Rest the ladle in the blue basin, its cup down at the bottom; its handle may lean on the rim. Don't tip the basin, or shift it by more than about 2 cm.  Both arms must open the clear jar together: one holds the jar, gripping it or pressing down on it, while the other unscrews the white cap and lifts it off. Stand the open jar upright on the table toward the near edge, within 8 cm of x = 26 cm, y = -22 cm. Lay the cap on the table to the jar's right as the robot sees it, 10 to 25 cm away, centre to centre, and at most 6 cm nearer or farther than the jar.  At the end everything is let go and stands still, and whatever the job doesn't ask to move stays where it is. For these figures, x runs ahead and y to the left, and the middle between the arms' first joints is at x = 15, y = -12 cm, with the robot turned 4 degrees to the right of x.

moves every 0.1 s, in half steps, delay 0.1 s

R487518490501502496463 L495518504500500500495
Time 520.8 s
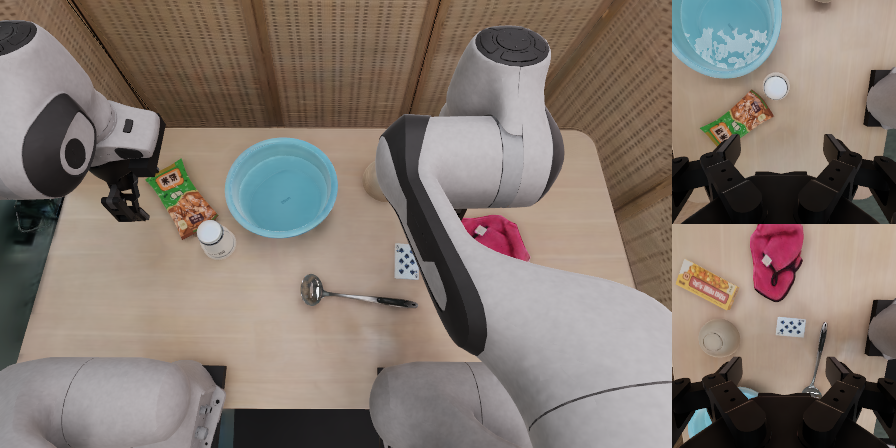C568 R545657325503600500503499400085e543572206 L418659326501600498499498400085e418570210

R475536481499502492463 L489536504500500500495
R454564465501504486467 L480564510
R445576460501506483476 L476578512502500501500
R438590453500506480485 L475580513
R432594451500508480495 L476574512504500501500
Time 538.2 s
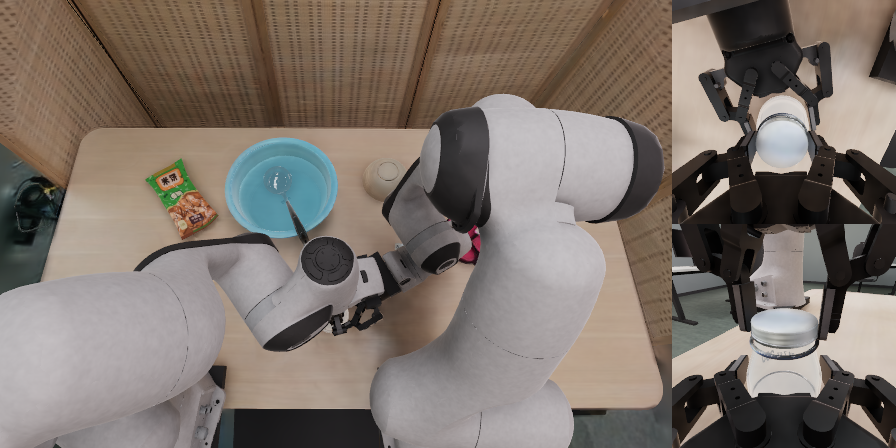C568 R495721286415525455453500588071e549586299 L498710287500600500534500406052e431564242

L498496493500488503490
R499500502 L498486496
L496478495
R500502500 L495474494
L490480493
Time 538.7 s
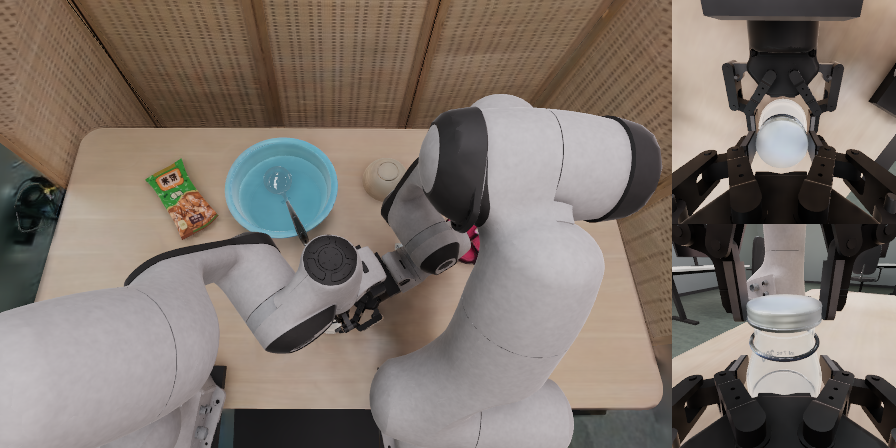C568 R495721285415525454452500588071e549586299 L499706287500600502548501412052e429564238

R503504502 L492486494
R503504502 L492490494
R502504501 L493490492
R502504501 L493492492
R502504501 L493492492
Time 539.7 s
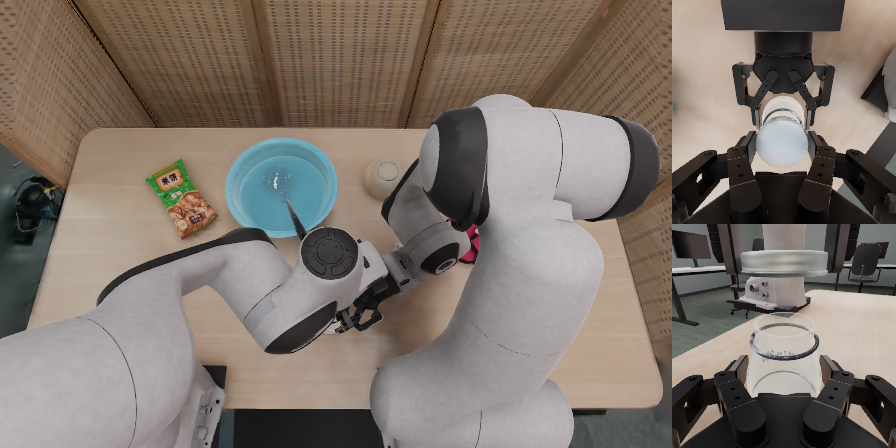C568 R495721285415524454453500588071e549587300 L498699287500600502548501412052e424564230

R502504501 L492506494
R502504501 L493506492
R502504501 L496504495
R502504501
R502504501
R502504501
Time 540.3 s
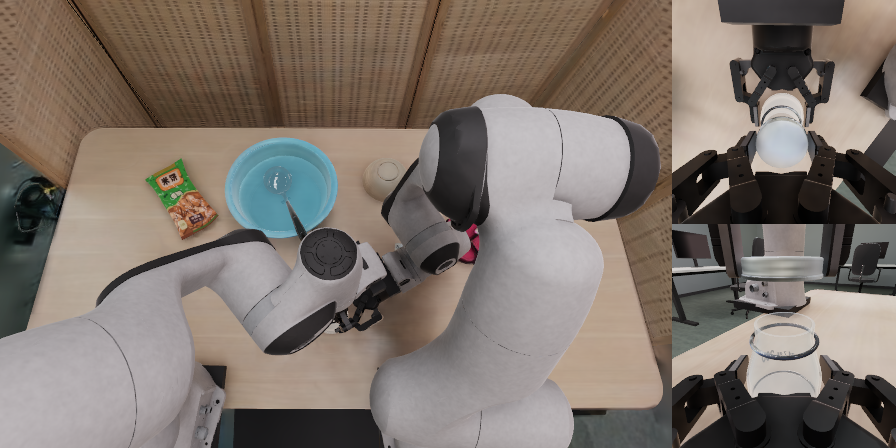C568 R495721285415525454453500588071e549587300 L498700286499600501548501412052e424564231

R502504501
R502504501
R502504501501500498514
R502504501501500498514
R503504502501500498514
R502500501500500500508
R526490512
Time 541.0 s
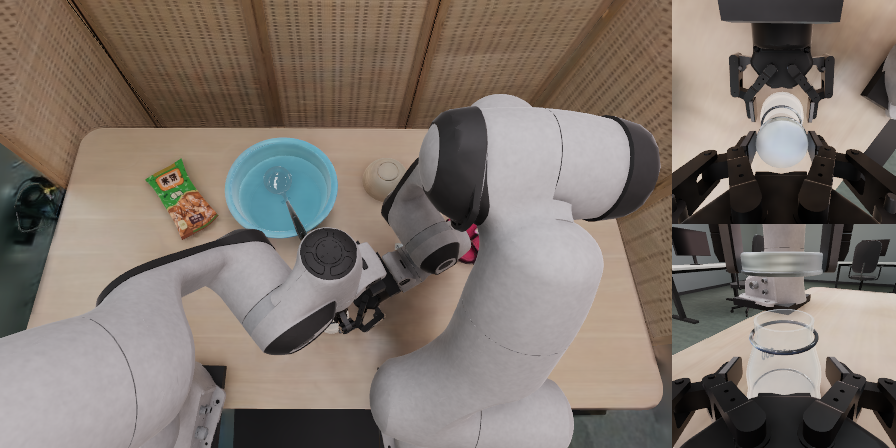C568 R495722286415526454453500588085e549586300 L497700286499600501548501412052e424564231

R551482526
R561476532
R553478526
R559476528 L521500506
R577468541 L541500512
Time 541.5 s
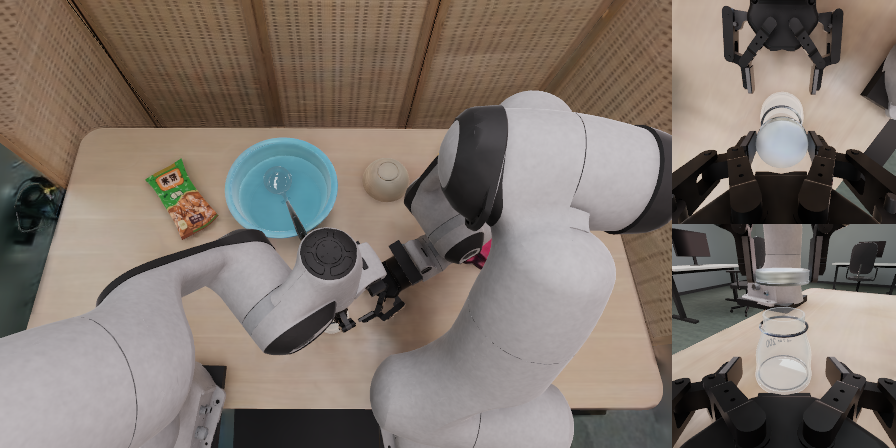C568 R507719292415526455453499588085e554585297 L498700286499600500548501412052e425564232

R600456554 L575500524
R605454550 L590500531
R601456549 L603512533
R598456553 L606524533
R589458548 L585560527
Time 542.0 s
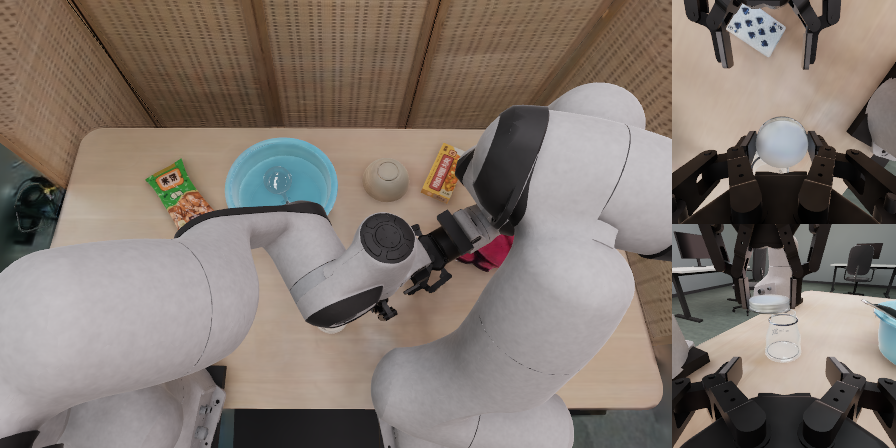C568 R532709305415526455453499588085e561583293 L518701291500600500548500412052e436566251

R581464539 L563586523
R559474528 L527598513
R547478524 L514588508
R532484517 L502564507
R526486512 L504554505
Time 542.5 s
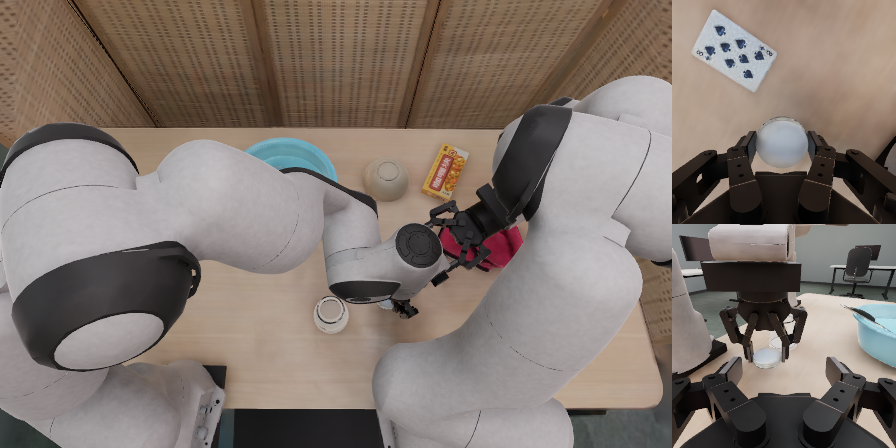C568 R550701315415526455453499588085e566584293 L529724295499600500548500412052e450578278

R516492505 L504538505
R512494504 L504528505
R504496501 L502514504
R503496500 L502510504
R501498498 L502504504
